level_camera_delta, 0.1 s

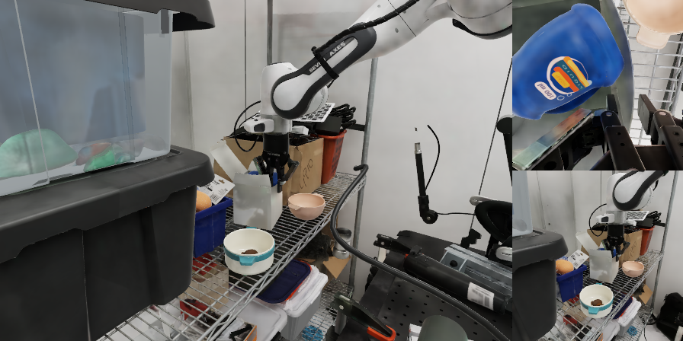R 56 324 851, 0 100 -1, 87 0 -49, 26. Camera 453, 0 30 95, 100 0 0

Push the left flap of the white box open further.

R501498500500501500500
